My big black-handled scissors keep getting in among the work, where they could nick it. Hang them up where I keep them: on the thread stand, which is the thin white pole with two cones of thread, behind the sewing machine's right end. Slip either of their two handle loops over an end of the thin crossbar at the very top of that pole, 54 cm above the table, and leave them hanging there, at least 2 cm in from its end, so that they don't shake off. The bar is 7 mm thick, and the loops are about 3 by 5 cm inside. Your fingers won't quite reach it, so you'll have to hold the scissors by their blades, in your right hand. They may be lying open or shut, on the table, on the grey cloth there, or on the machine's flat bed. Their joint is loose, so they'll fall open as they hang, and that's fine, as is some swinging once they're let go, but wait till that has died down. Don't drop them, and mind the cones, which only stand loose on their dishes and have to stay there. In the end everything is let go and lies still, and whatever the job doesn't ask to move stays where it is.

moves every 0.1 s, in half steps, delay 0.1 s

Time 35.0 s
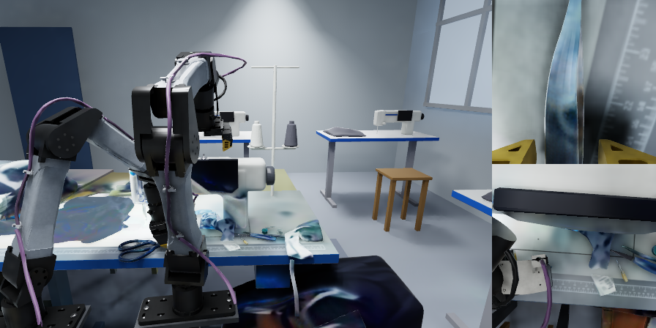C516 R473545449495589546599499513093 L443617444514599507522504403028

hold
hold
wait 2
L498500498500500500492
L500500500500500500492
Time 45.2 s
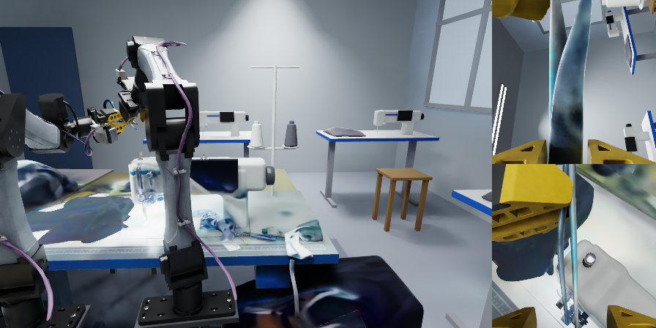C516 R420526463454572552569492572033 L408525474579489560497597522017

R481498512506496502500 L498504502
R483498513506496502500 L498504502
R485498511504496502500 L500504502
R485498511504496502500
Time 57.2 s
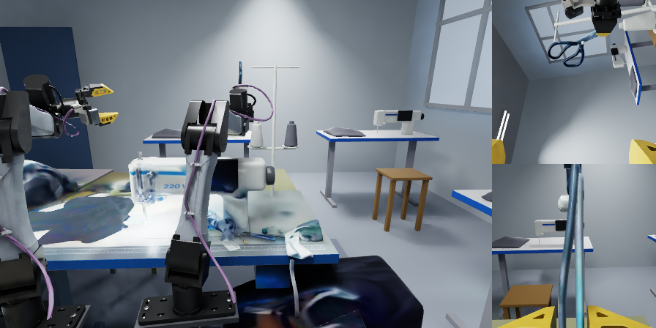C516 R497520534498482598600500502012 L402512474589490545500598521060

R521494488500504498490
R521494490500504498490
R521494492
R523494494500504498490
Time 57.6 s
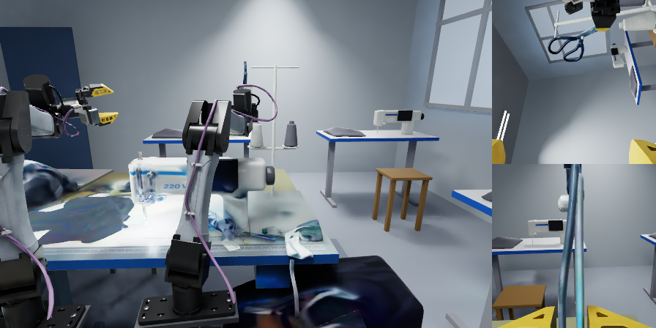C516 R501520534501482598600500500012 L402512474589490545500598521060

R524494496
R524494498502504498490
R524496500
R528504504500504498490
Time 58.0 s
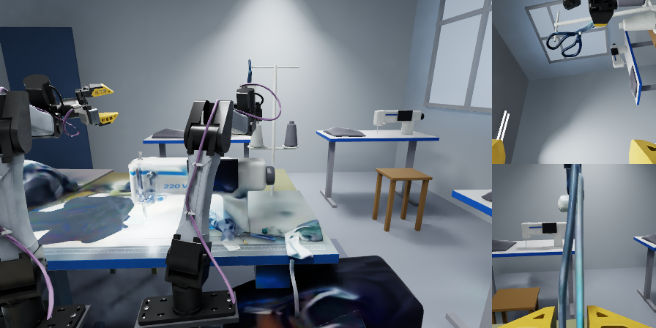C516 R505518533503480598600500497012 L402512474589490545500598521060

R532506507500506498490
R534508505
R536506503500506498490
R524504500
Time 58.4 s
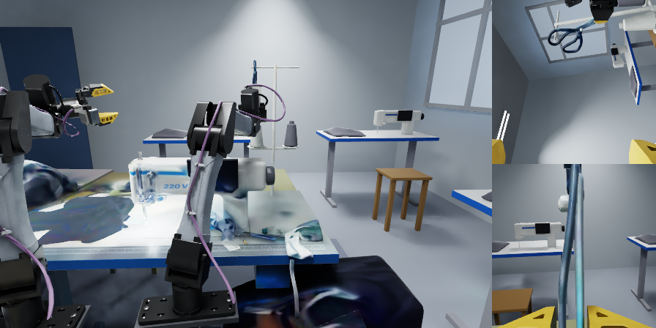C516 R510520533506480598600500494012 L402512474589490545500598521060

R520504498498504500490
R516506495
R514508495
R516512495496504500490
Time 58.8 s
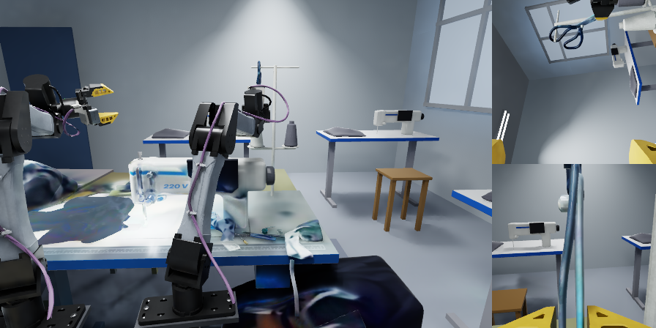C516 R514520533508481598600500492012 L402512474589490545500598521060

R514516495
R510518495
R510520495
R510522495494502502490
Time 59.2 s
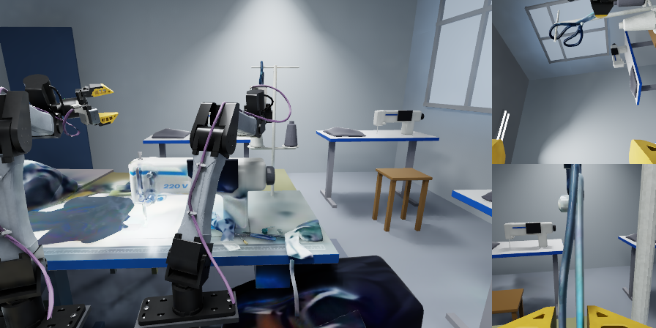C516 R516520532509481598600500490012 L402512474589490545500598521060

R508524495494502502490
R504524496494500502490
R502524496494500502490
R502524496494500502490
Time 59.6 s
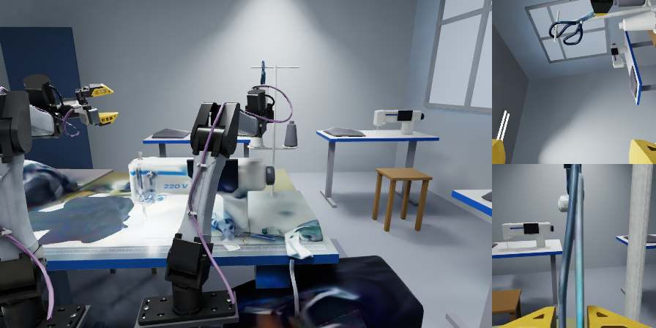C516 R517520532510480598599500490012 L402512474589490545500598521060

R500524496494500502490
R500524496494500502490
R500518496
R498504496
R498504496
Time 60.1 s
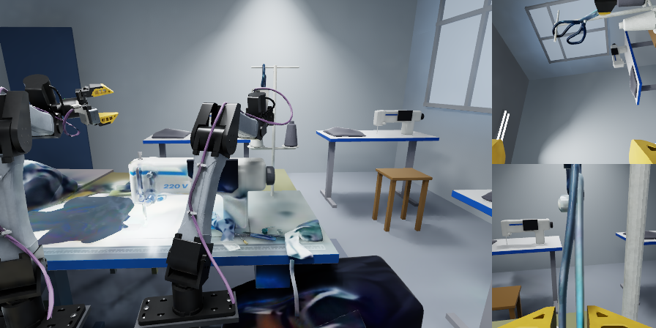C516 R517523532511482598599500489012 L402512474589490545500598521060

R498504496
R498502498
R498502498
R498504498
R498502498
R498504498
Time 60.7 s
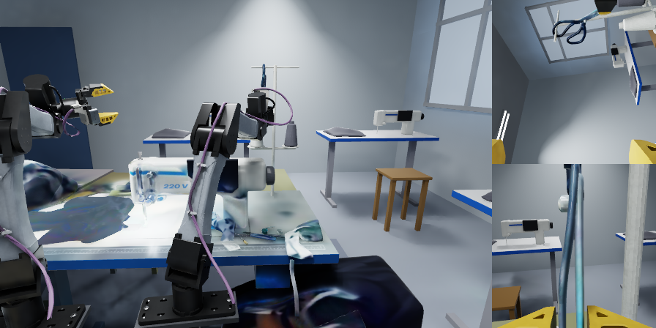C516 R517523532511482598599500489012 L402512474589490545500598521060

R498504500
R500504500
R500504500
R500504500
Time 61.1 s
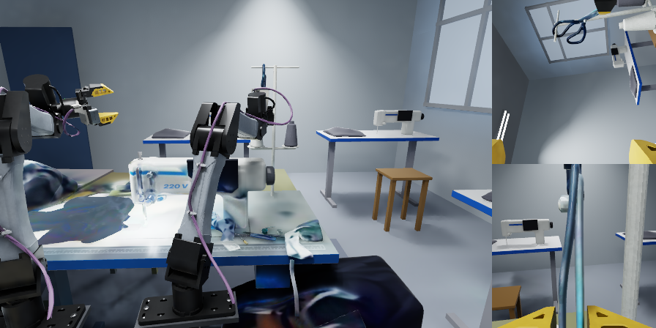C516 R517523532511482598599500489012 L402512474589490545500598521060

R500504502498500500514
R500504502
R500504502498500500496
R500498500500500500487
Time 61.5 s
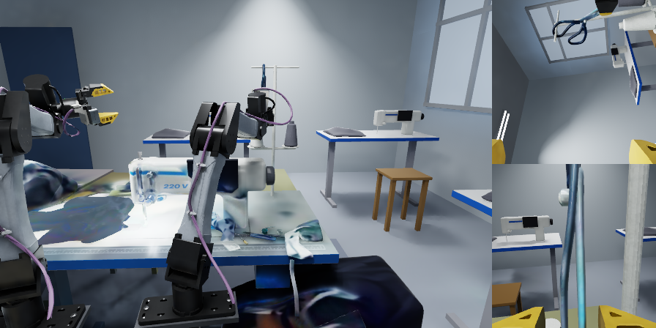C516 R517524532511484598599501489017 L402512474589490545500598521060

R500492500502500498494
R500490500
R500490500
R500490500
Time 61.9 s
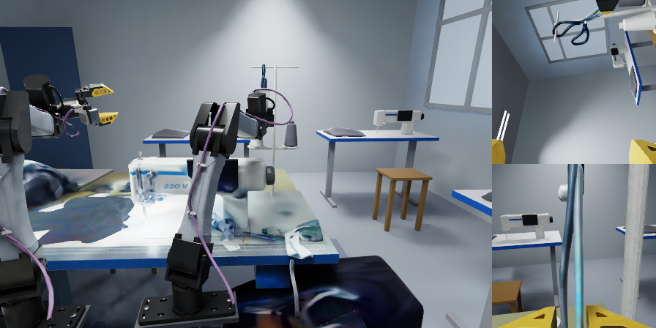C516 R517524532511485598599501489011 L402512474589490545500598521060

R500490498502500498520
R498490496502500498520
R498488478502500498528
R495484457502500498518
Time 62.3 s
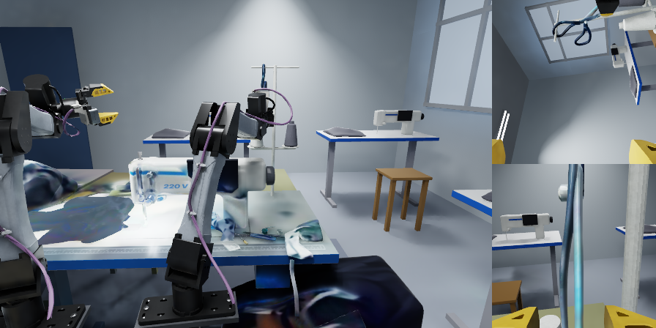C516 R517524531511485598599501489039 L402512474589490545500598521060

R492474431502500498520
R487458415506500497512
R485456435508498497506
R483454436508496497500
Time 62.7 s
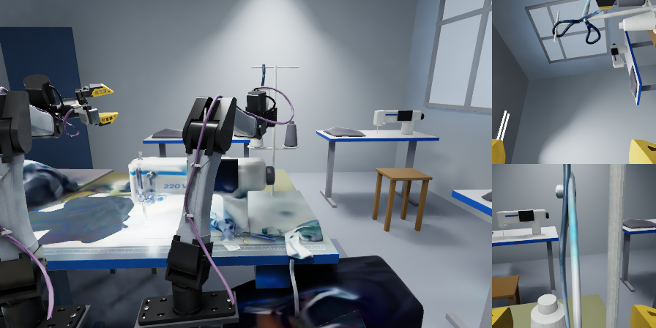C516 R517521520513486598599501487059 L402512474589490545500598521060

R483460442506494497500
R484476445
R486474449
R485478457
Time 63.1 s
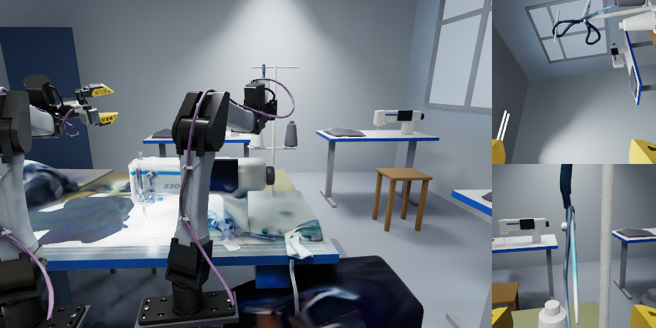C516 R516515512513483598599500487059 L402512474589490545500598521060

R487488467
R488500475496496504500
R490508481494496503500
R491514485494496505500
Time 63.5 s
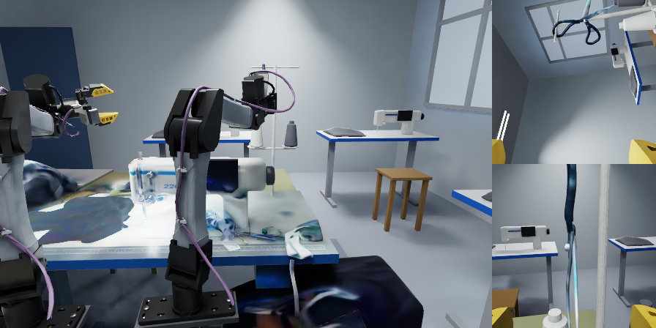C516 R515510506513480597599499487059 L402512474589490545500598521060

R493512485494496505500
R493510485496496504500
R493510489496494504500
R493508489496494504500
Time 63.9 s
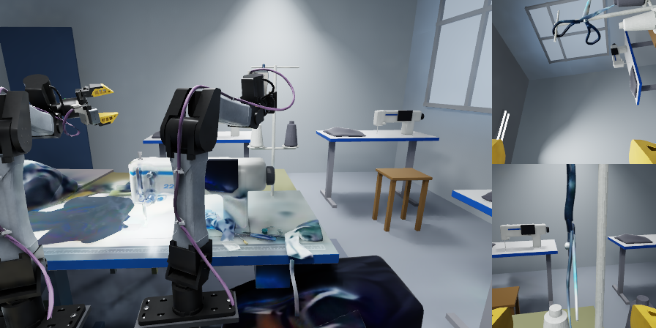C516 R515509503513481597599499487059 L402512474589490545500598521061

R493510491496494504500
R493512493496496504500
R492512497496496504500
R492514499496496504500
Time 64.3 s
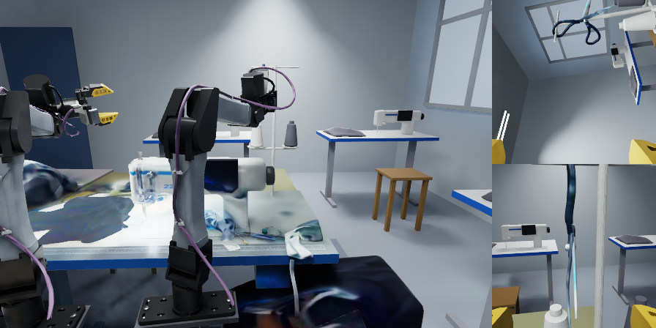C516 R515508502513481597599499487059 L402512474589490545500598521061

R494516502496496504500
R494516502496496504500
R494514502498496504500
R494512502498496504500
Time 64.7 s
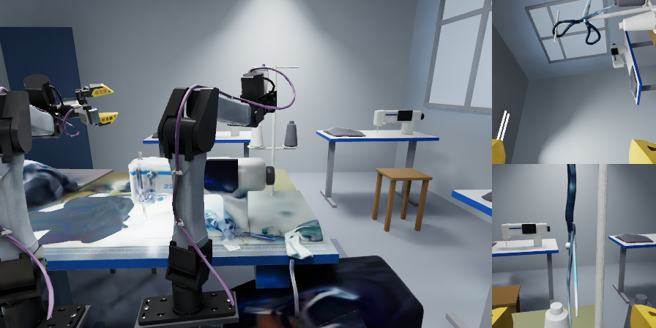C516 R515509502512482598599499487059 L402512474589490545500598521061

R494506500
R496500500
R496498500
hold
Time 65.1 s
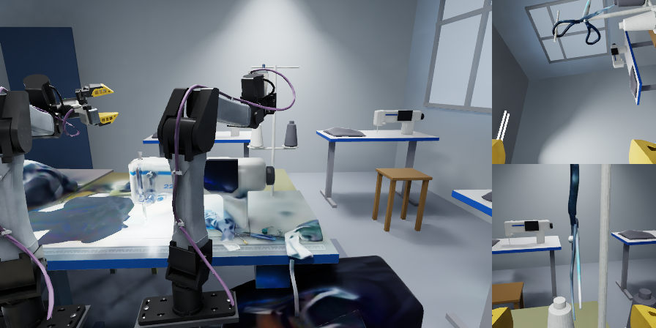C516 R514510502511483598599500489059 L402512474589490545500598521061

hold
hold
hold
hold
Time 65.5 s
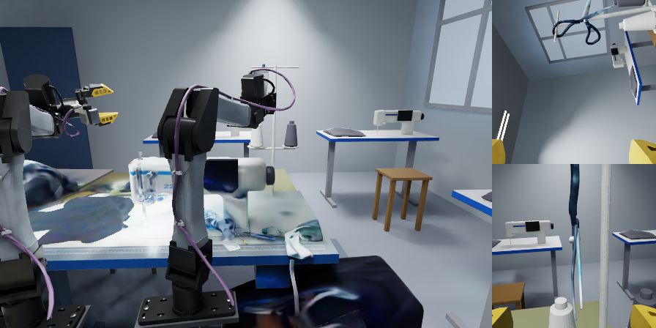C516 R514510502511483598599500489059 L402512474589490545500598521061

hold
hold
hold
hold
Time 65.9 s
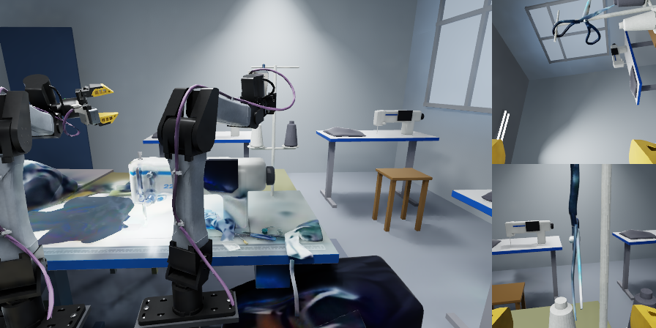C516 R514510502511483598599501489059 L402512474589490545500598521061

hold
hold
hold
hold
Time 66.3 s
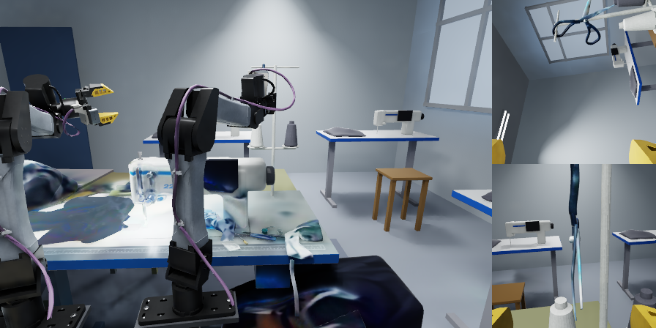C516 R514510502511483598599501489059 L402512474589490545500598521061

done
